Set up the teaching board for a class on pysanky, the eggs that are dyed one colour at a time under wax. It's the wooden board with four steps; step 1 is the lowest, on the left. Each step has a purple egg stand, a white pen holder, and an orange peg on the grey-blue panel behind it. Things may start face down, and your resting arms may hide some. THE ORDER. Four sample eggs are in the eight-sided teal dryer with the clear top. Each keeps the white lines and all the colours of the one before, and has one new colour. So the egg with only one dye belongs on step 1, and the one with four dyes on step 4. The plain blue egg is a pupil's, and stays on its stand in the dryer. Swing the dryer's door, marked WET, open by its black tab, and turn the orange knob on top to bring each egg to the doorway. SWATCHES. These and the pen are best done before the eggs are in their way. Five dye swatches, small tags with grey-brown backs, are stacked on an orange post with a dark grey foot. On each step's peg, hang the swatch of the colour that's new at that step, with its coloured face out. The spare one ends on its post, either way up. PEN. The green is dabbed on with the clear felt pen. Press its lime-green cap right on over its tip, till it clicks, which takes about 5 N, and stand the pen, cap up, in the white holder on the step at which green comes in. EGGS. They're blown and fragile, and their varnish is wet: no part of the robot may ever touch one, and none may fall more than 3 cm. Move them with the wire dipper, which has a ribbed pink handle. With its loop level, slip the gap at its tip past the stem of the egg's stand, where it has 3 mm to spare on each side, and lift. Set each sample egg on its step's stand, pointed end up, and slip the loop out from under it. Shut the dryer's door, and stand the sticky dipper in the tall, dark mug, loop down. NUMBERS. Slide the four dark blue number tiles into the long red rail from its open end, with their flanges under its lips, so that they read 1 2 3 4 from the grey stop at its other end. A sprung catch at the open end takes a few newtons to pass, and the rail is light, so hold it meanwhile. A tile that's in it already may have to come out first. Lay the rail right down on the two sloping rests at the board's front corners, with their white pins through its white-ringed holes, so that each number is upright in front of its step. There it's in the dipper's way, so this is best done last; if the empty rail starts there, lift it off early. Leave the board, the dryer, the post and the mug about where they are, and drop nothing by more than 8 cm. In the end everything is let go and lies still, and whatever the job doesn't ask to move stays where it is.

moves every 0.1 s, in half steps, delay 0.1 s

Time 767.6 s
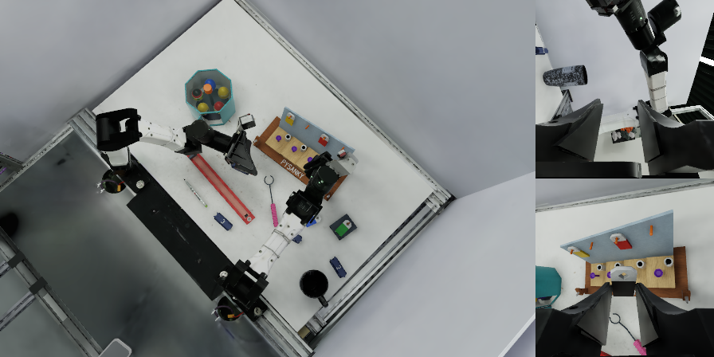C577 R545822336538555575572533439029 L494810327588484456487401510048

R553550515454494468490
R545548514461494472490
R532540510469494480490
R522534507475496485490
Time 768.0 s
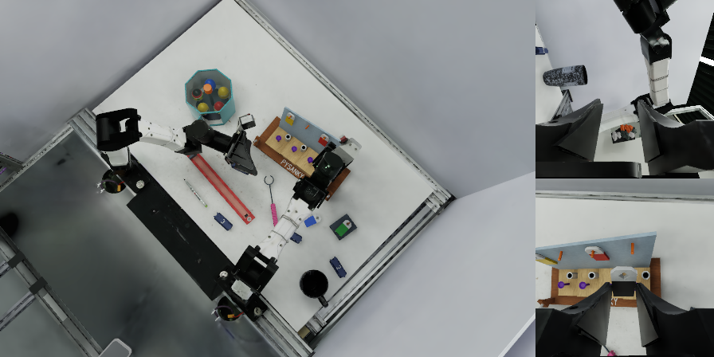C577 R554828339546560565576511436029 L494810327588484456487401510048

R518526509481496489490
R515522513485496489490
R509522512486496493490
R507524512488496495490
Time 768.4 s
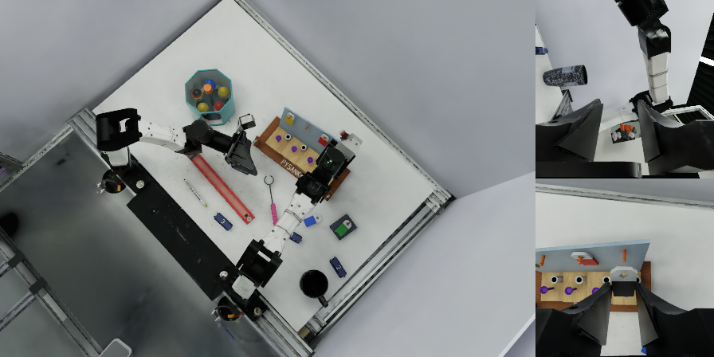C577 R558830340549562561577502436029 L494810327588484456487401510048

R507522514492496496490
R505520514494496498490
R503516514494496498490
R503514514496496498490
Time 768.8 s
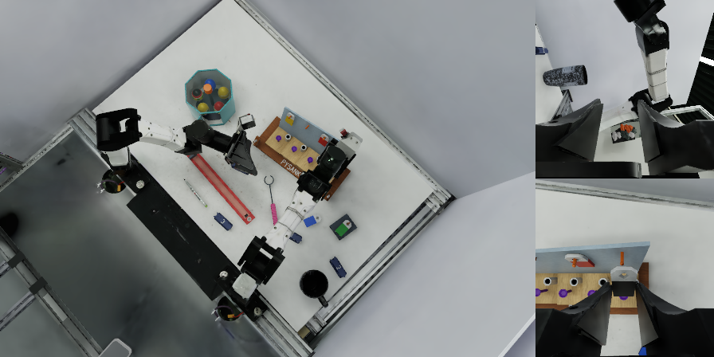C577 R559833341550563560577500436029 L494810327588484456487401510048

R505510516496496496490
R503508514
R501506512
R499506512
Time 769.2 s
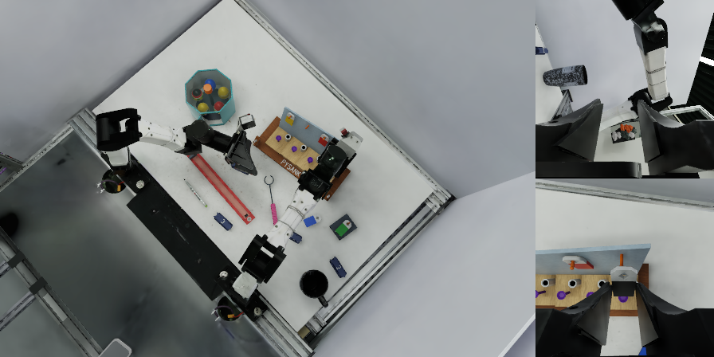C577 R560834342550563560577499436029 L494810327588484456487401510048

R499504510
R499506510
R497506510
R498506506
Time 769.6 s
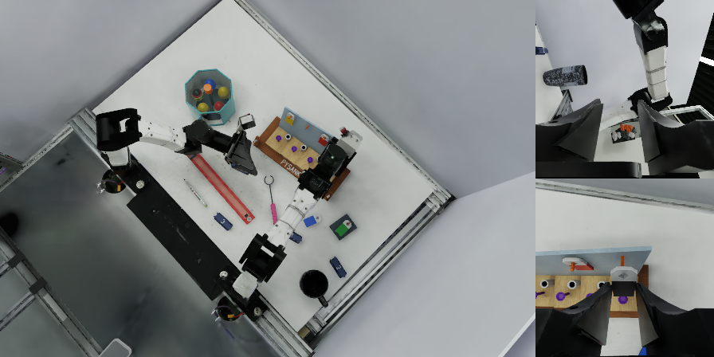C577 R560834343550563560578498437029 L494810327588484456487401510048

hold
hold
hold
hold
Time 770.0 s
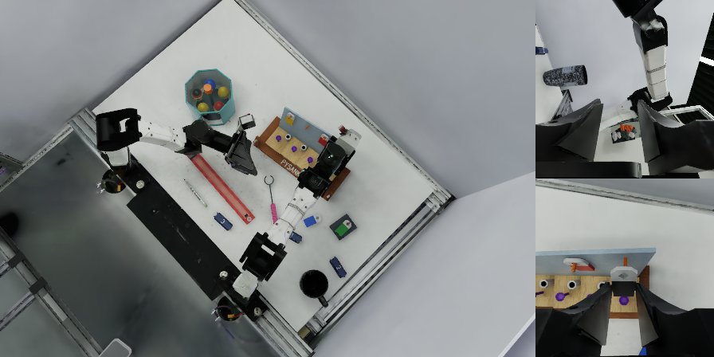C577 R559834343550563560578497438029 L494810327588484456487401510048

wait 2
R500506498
R502512498498500504490
R502520500
R502524500496500504490
R500522498496500504490
R500520498
